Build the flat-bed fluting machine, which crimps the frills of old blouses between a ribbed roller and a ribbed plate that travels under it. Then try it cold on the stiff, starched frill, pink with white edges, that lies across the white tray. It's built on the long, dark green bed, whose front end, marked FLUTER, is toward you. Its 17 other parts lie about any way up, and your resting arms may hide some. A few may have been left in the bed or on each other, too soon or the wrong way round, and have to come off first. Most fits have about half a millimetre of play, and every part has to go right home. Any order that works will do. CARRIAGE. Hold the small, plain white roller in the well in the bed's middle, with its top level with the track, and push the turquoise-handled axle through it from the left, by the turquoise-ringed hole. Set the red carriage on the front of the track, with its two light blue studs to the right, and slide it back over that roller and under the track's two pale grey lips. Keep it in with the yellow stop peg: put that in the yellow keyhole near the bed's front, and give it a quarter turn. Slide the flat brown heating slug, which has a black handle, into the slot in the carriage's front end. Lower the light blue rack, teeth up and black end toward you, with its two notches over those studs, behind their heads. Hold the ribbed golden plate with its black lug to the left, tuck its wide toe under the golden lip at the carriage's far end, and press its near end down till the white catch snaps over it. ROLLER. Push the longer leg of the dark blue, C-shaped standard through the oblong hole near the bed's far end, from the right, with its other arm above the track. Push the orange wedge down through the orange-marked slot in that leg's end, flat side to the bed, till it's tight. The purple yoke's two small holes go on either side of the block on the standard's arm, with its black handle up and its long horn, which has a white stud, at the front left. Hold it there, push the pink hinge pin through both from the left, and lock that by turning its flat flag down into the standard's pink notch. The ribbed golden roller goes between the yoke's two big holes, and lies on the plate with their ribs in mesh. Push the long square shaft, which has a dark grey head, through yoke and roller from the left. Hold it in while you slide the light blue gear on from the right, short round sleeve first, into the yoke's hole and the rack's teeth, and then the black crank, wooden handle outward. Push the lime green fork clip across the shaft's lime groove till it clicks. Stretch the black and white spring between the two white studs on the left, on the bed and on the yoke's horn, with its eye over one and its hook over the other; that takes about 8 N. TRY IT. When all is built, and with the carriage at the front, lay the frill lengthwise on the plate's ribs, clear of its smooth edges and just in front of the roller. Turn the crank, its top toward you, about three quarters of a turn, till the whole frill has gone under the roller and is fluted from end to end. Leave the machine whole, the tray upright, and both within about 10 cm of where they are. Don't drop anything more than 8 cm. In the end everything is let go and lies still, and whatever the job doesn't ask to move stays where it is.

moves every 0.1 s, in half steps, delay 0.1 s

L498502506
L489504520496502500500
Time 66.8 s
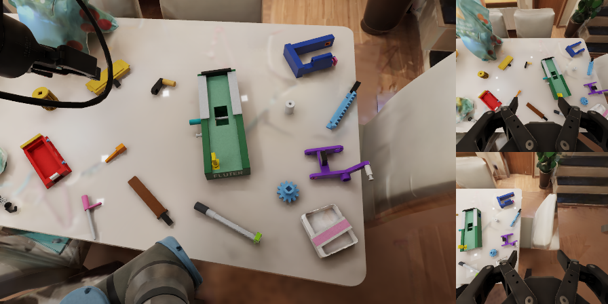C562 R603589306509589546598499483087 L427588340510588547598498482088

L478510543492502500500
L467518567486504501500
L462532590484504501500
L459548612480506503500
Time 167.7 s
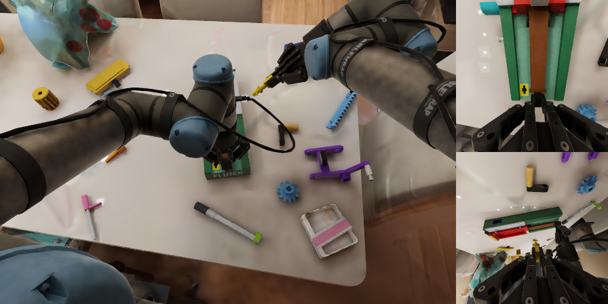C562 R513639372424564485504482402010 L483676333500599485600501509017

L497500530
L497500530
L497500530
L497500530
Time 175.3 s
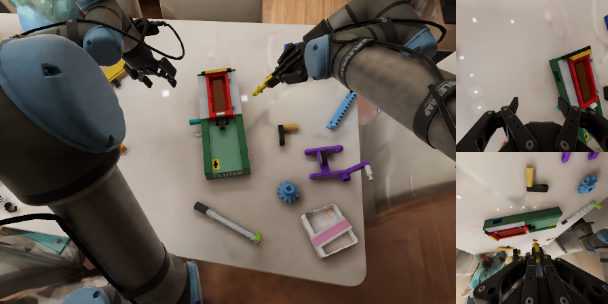C562 R513639372424564485504482402010 L436668400525597500594476474087

L471500511504504498500
L492498504
hold
hold
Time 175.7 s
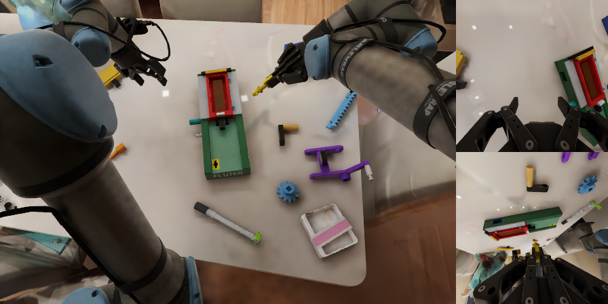C562 R513639372424564485504482402010 L429668403527596504592475469087

hold
L489502512504502498500
L464508538510508496500
L427518575520518495500
L389528603528526493500
L359536616536530494500
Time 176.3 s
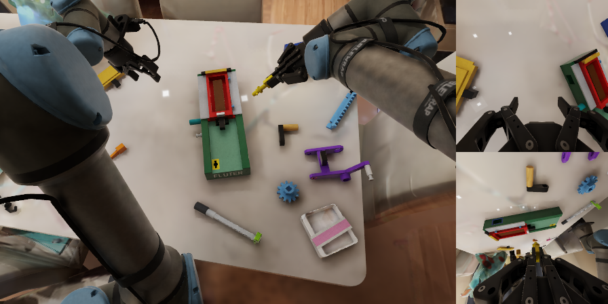C562 R513639372424564485504482402010 L421669411530595510589476461087

L339542615542532496500
L331544605542532500500
L340542585540530504500
L365534564532524505500
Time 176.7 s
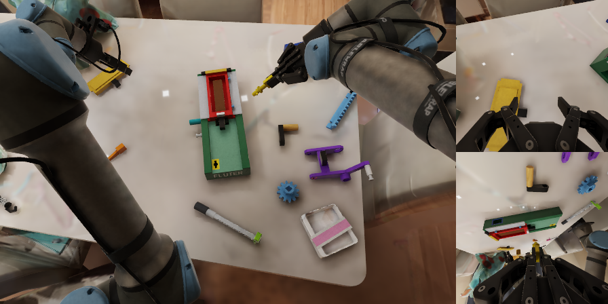C562 R513639372424564485504482402010 L393676431535590527579487440087

L410524536522516503500
L459512516510506500500
L490506504
hold
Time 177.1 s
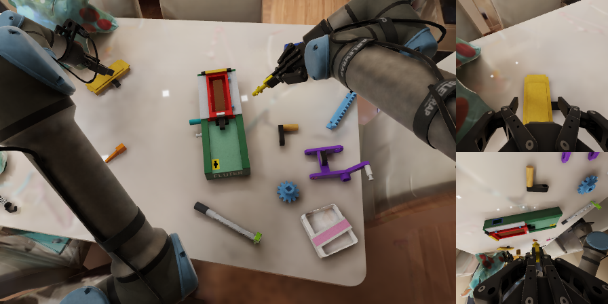C562 R513639372424564485504482402010 L378680438536587535573497432087

hold
hold
L506512504
L510522508
L512524509
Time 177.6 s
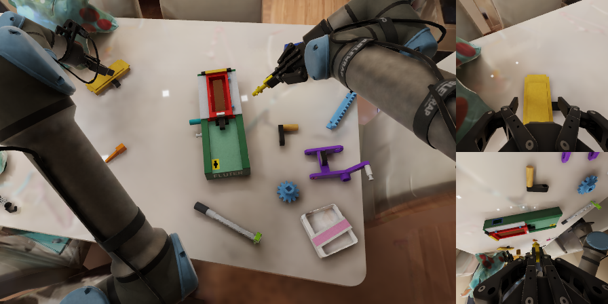C562 R513639372424564485504482402010 L378681438536586535573496432087

L510524508
L510524508
L510520506
L508516508
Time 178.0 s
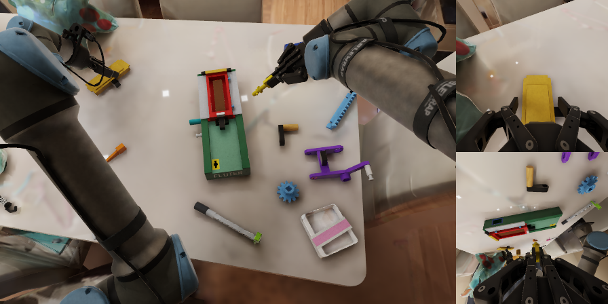C562 R513639372424564485504482402010 L380685440536586535573496432087

L508516508
L508520508
L506512504
L502504502
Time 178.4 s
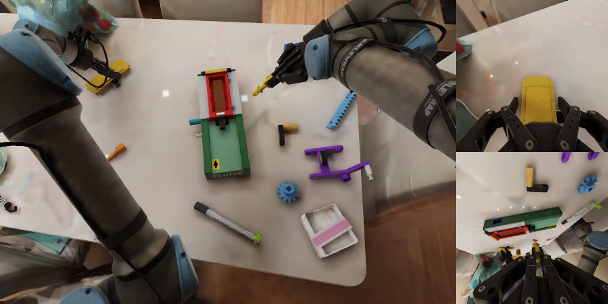C562 R513639372424564485504482402010 L381688441536586535573496432087

L502500500500500502460
L502500500500500502460
L502502500500500500460
L500498500500500500460
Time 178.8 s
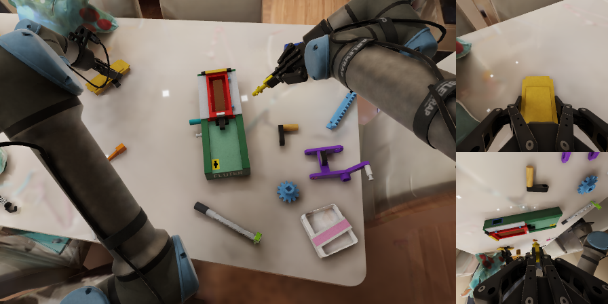C562 R513639372424564485504482402010 L381689441536587535573497432071

L500498500500500500460
L498500500500500500460
hold
hold
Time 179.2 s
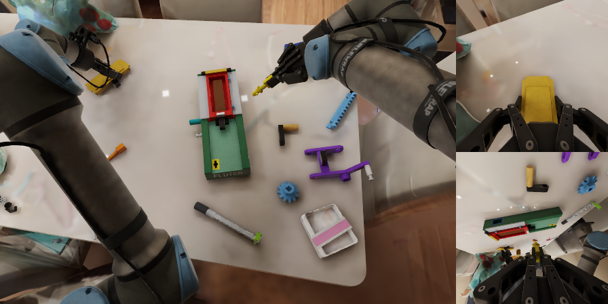C562 R513639372424564485504482402010 L381688441536587535573497432071

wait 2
L500488500
L500476500
L500466500
L500462502
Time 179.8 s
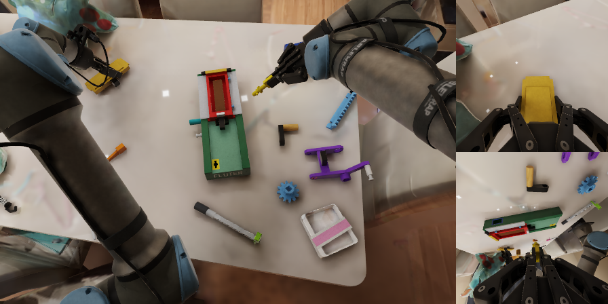C562 R513639372424564485504482402010 L381687441536587534573496432071

L500464502
L500464502
L500478500
L500488500
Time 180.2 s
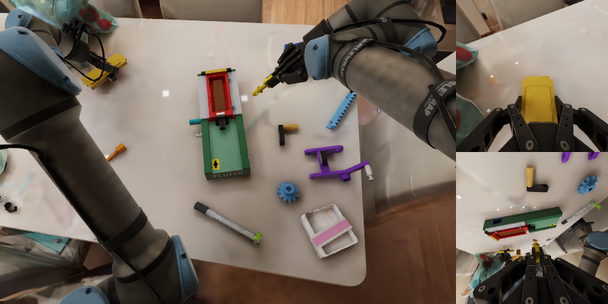C562 R513639372424564485504482402010 L381681441536587535573496432071

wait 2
R492506494498498496490
R469522479497496486490
R438544455495492472490
R413562434496488458490
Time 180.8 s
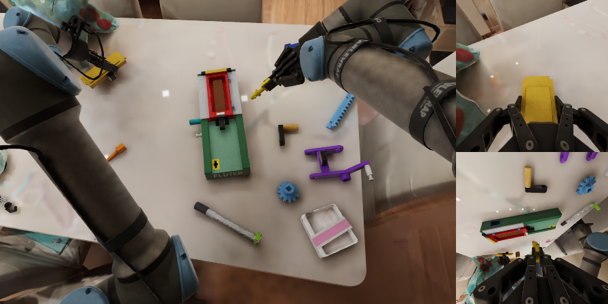C562 R510642370428567483504480402010 L381680441536587535573497432071

R402572416498486446490
R400574405503486438490
R404568402511486436490
R412556406519488437490
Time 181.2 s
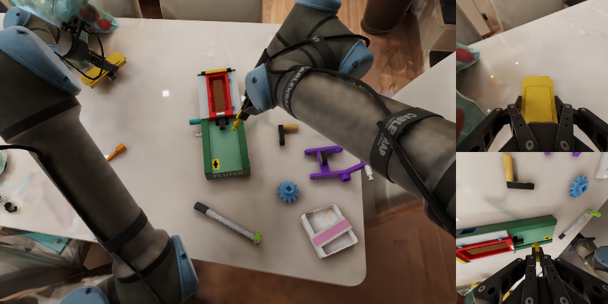C562 R493655355456587478505478403010 L381680441536587535573497432071

R422542414525488443490
R433526427528490449490
R447514442528492461490
R460504456525494471490
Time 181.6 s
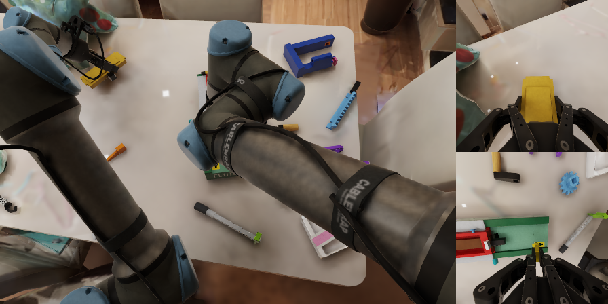C562 R480662342487598488507489401010 L381680441536587535573496432071

R475498473517496485490
R488496489508498492490
R498498498
hold
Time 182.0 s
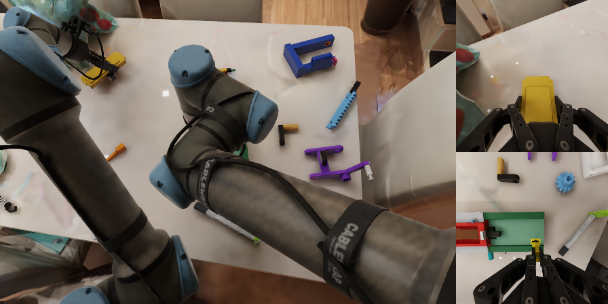C562 R475663336500600500509500400010 L381680441536587535573496432071

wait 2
R498504500
R498510500
R500516500
R502520498
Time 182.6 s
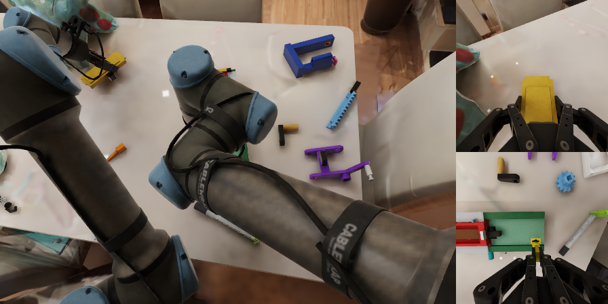C562 R475663336500600500509500400010 L381680441536587535573497432071

R502514500
R500512500
R500512500
R500512500
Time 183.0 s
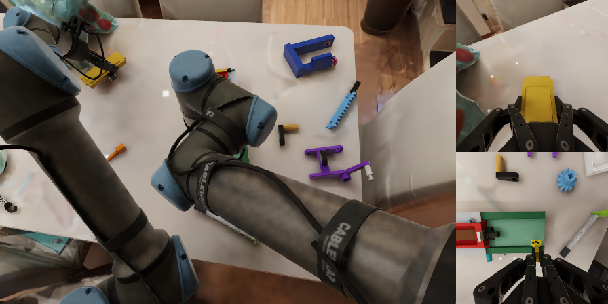C562 R475665336500600500509500400010 L381680441536587535573497432071

R502514498
R502512500
R502512500
R500512500
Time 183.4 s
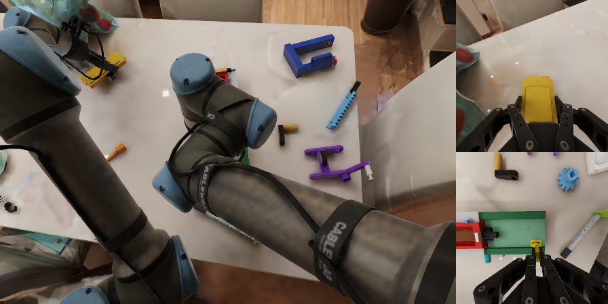C562 R475667336500600500509500400010 L381680441536587535573497432071

R500510500
R502510500
R502508500
R502508500
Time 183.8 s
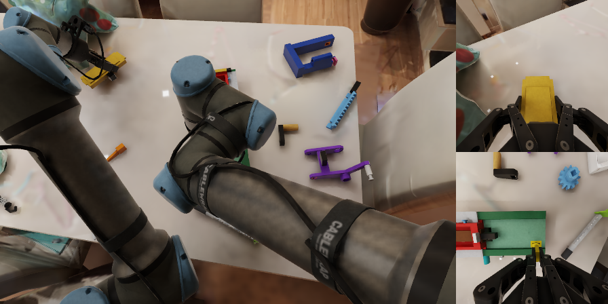C562 R475668336500600500509500400010 L381680441536587535573497432071

R500508500
R500508500
R502508500
R502508500
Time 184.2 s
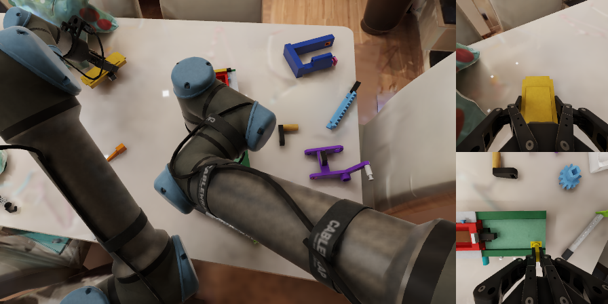C562 R475669336501600500509500400010 L381680441536587535573497432071

R502508500
R500510500
R500510500
R502508500
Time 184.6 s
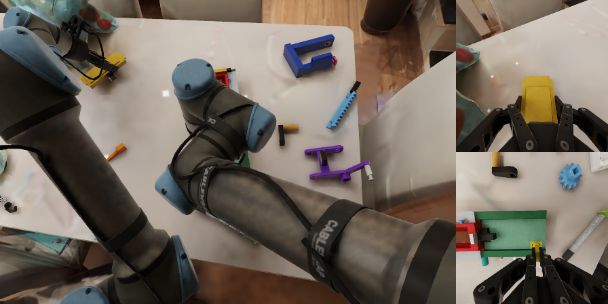C562 R475670336501600500509500400010 L381680441536587535573497432071

R502506500
R502504500
R502504500
R502504500
R502504500
R502504500
R502504500
R502504500
R502504500
R502504500
R502504500
R502504500
R502504500
R502504500500484500490
R502504500500468500490
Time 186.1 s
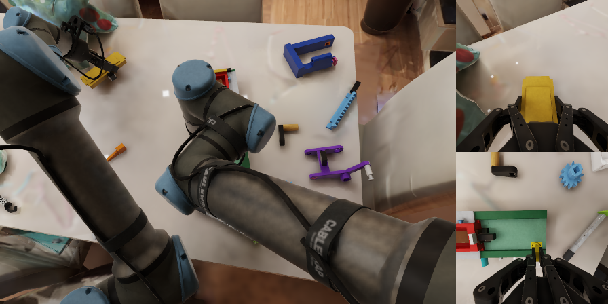C562 R475670336500600500509500400010 L381680441536587535573497432071

R502504498500456500490
R502502498500458500490
R502502498500458500490
R502502498500458500490
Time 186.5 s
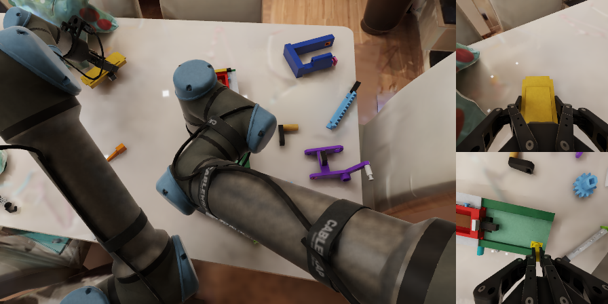C562 R475670336500600501533500406010 L381680441536587535573497432071

R502502500500458500490
R502502500500458498490
R502502500498458498490
R502502500500458498490
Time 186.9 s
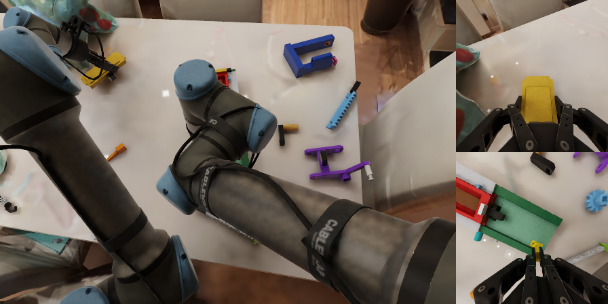C562 R475670336500600501554501416010 L381680441536587535573497432071

R502502500500458500490
R502502500500458500490
R502502500500458500490
R502502500498458500490
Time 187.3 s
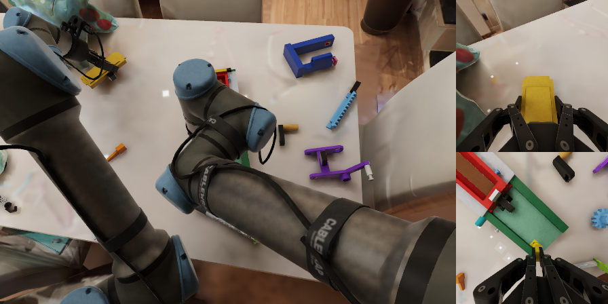C562 R475670336500600501576500435010 L381680441536587535573497432071

R502502500500458500490
R502502500498458498490
R502502500500458498490
R502502500500458498490
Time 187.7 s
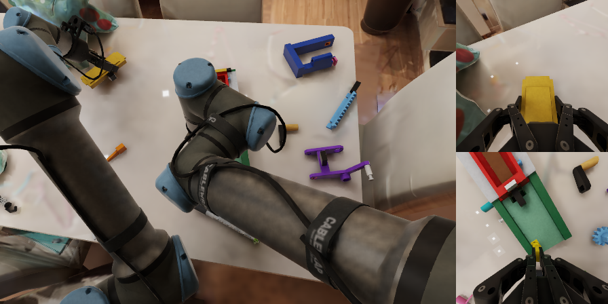C562 R475670336500600500591500458010 L381680441536587535573497432071

R502502500500458500490
R502502500500456500490
R502502498500456500490
R502502498500458500490
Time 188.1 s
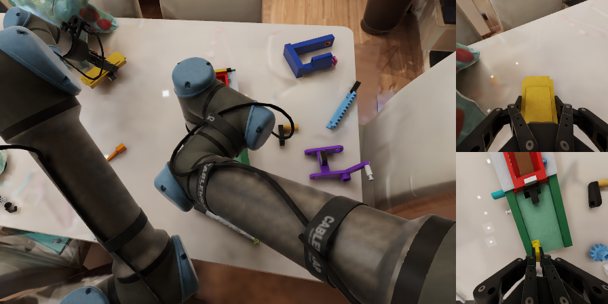C562 R475670336500600501599500483010 L381680441536587535573497432071

R502502498500458500490
R502502500498458498490
R502502500498472498490
R502502500500488498490
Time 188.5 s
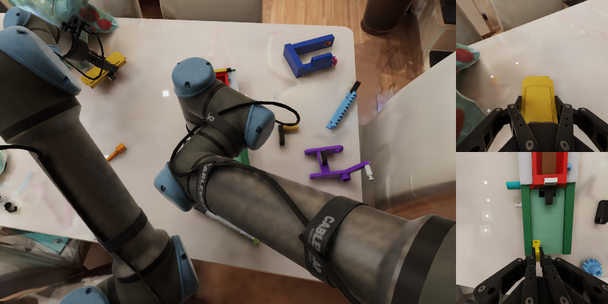C562 R475670336500600501600500506010 L381680441536587535573497432071

hold
hold
hold
hold
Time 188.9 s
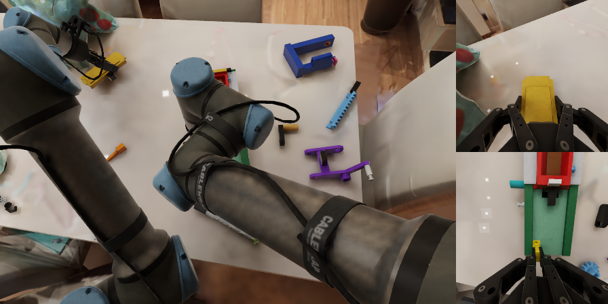C562 R475670336500600501599499512010 L381680441536587535573497432071

R502502500500500500530
R502502500500500500530
R502500500498500500530
R502500498498500500517
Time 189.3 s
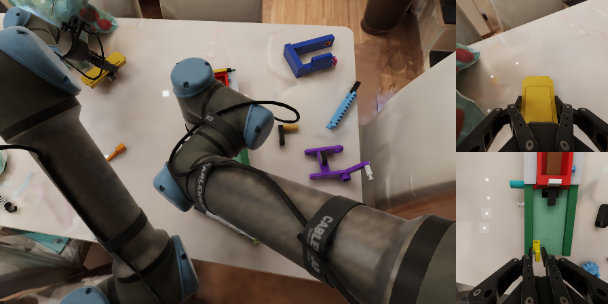C562 R475671336500600501599500512029 L381680441536587535573497432071

R502488498
R500478500
R500468500
R498464502502500500540
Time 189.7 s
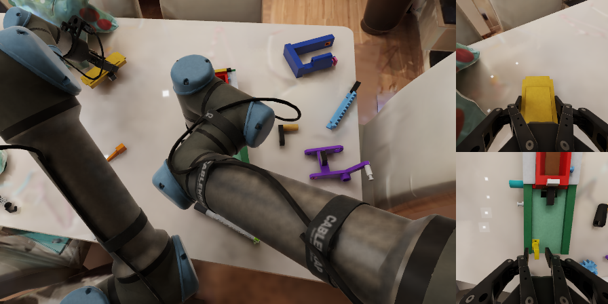C562 R475669336501600500599499512040 L381680441536587535573497432071

R500464500502500500540
R498462500500500500540
R498476500500500502532
R498486502500500502520
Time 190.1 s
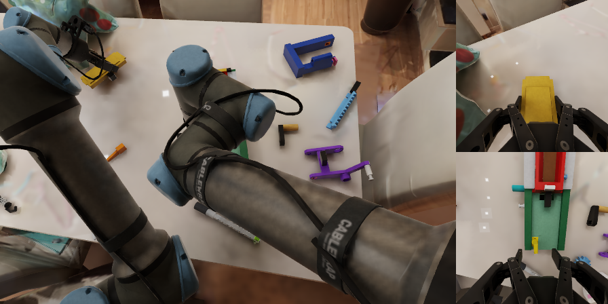C562 R475663336501600500599499512075 L381680441536587535573497432071

R500496502500500502507
hold
hold
hold
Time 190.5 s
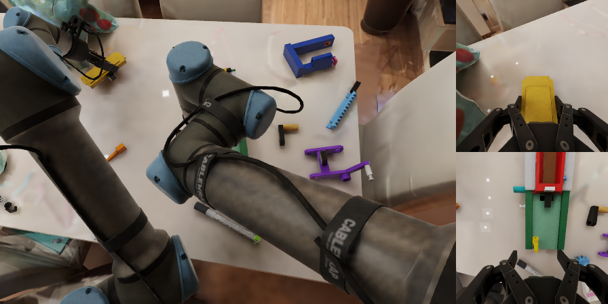C562 R475662336500600500599500512087 L381680441536587535573497432071

hold
L500500492498498498490
L498502466490494492490
L497504428481486481490
L497502390471476471490
L504498358466468460490
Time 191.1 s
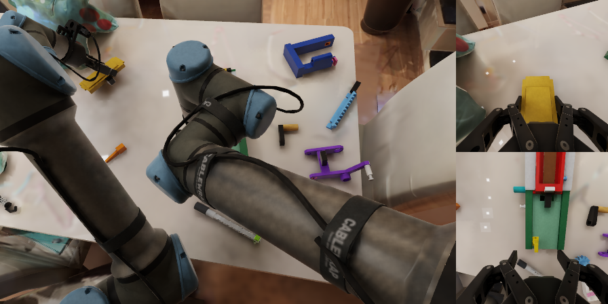C562 R475662336500600500599500512087 L381680433541586530576486437071

L516492331458460450490
L531482309452454444490
L547468298447448438490
L563454295443444431490
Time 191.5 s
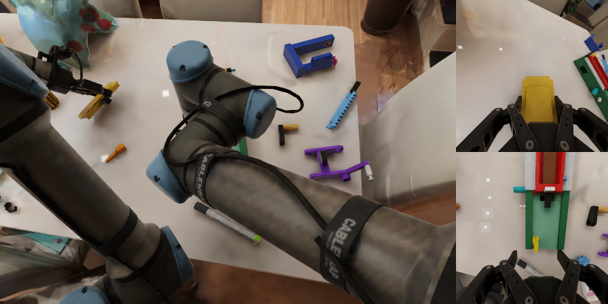C562 R475662336500600500599500512087 L383679407557579522579454460071

L579440301441440427490
L594430316441438425490
L603420336441438423490
L606416359443440423490
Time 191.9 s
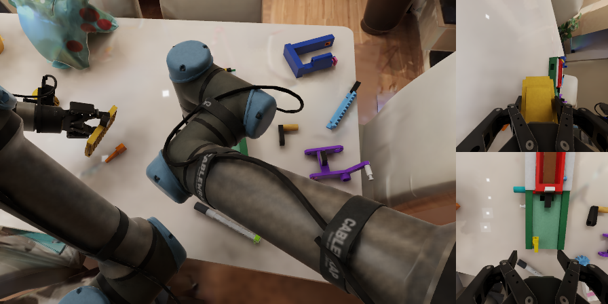C562 R475662336500600500599500512087 L399667367582552523549415517071

L603414382445442423490
L598420406447446426490
L589426428451450430490
L576434447457456434490
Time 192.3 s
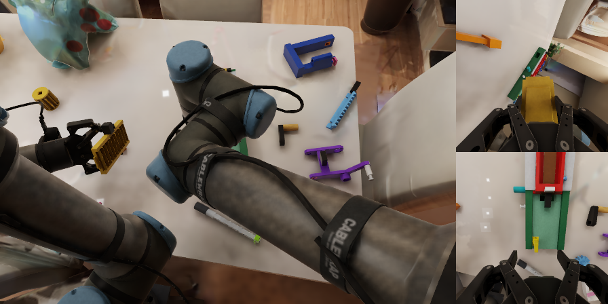C562 R475662336500600500599500512087 L418652346588521542494417555071

L564444463465462442490
L549458476472468453490
L537470486480478465490
L520482493487486477490
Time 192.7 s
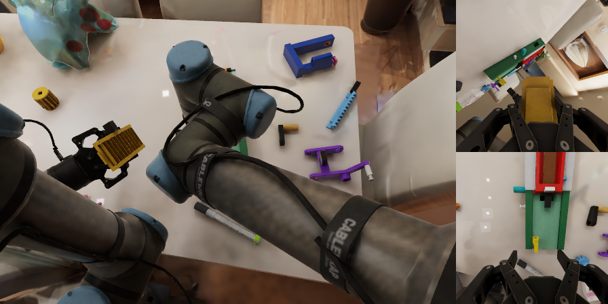C562 R475662336500600500599500512087 L428644340582504558457437565071

L508492496494494490490
hold
hold
hold
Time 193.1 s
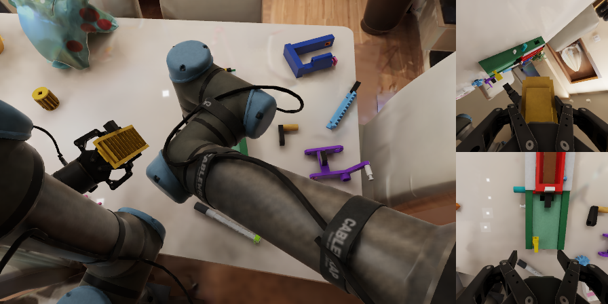C562 R475662336500600500599500512087 L431641339578500562448445565071

hold
R494500498500504504500
R476494495495516516500
R452484492487530531500
R432470491478542545500
R424454493474544553500
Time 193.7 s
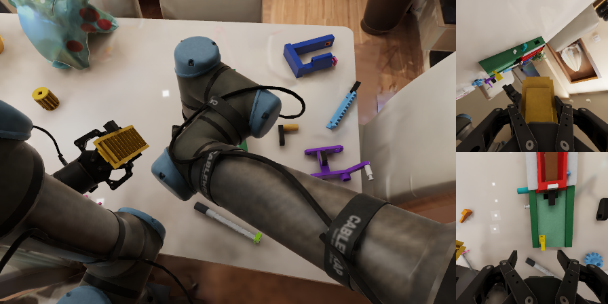C562 R469660335487599496599513500087 L431641339578500562448445565071

R426442493472544553500
R436436493472536549500
R452440492474528541500
R472456495483518527500
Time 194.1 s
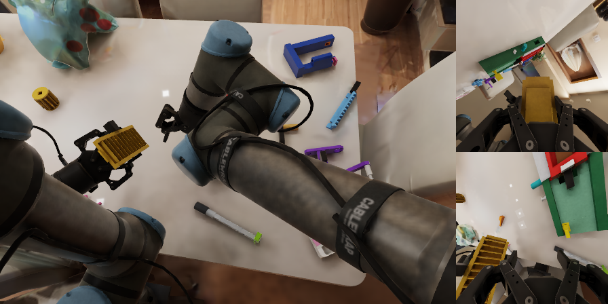C562 R457649334455588487587540471087 L431641339578500562448445565071

R490482498491508512500
R498496500
hold
hold
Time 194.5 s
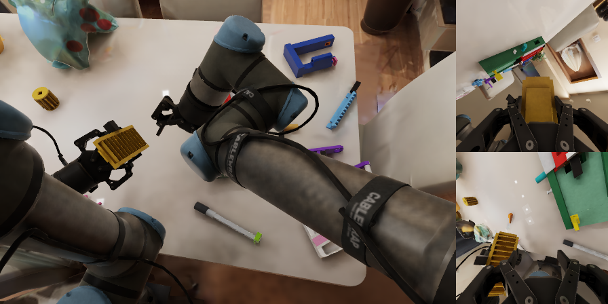C562 R454645333447583485581546464087 L431641339578500562448445565071

hold
R484496499496504506500
R450478500483512523500
R412452498468520543500
R398432491453520556500
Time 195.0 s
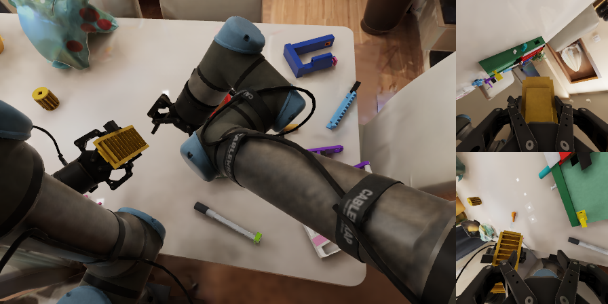C562 R449642333439577483576550458087 L431641339578500562448445565071

R411422482447514556500
R441430475452504546500
R469452479467500531500
R488480489485498513500
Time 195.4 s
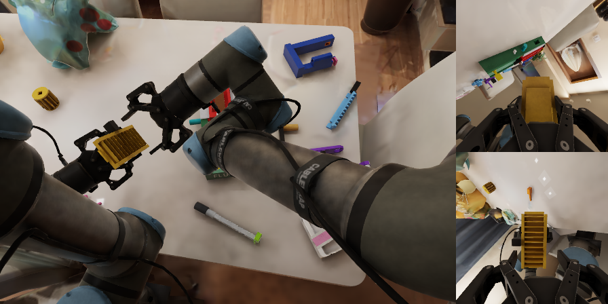C562 R435630331418550471556556438087 L431641339578500562448445565071

R498496498
hold
hold
hold
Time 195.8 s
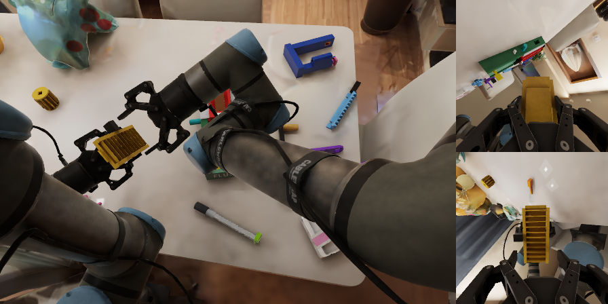C562 R434628329416543467553555435087 L431641339578500562448445565071

R492504498
R486508495
R480510491498498502500
R484510493
R486508493
R486508495
